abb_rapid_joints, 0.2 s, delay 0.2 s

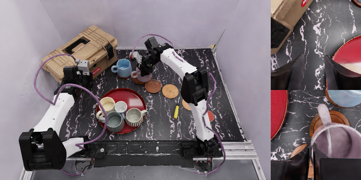R joints 28 135 125 -57 -33 -47, 433 1 108, 4 63 -77, 99 -13 -5, 6. L joints 2 69 46 -18 5 4, 336 305 149, 76 -5 -65, -7 -100 0, 35. Camera -126 22 852, 51 2 -86, 0 -100 -3
T_ROB_R: MoveAbsJ [27.9,135.1,124.5,-56.6,-33.1,-46.9], vmax, fine, tool0;
T_ROB_R: g_MoveTo 5.6;
T_ROB_L: MoveAbsJ [2.1,69.1,46.2,-17.6,4.6,4.3], vmax, fine, tool0;
T_ROB_L: g_MoveTo 35.4;

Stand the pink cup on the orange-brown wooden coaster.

T_ROB_R: MoveAbsJ [28.0,136.7,123.0,-51.7,-39.1,-46.8], vmax, fine, tool0;
T_ROB_R: g_MoveTo 0.0;
T_ROB_L: g_MoveTo 35.9;
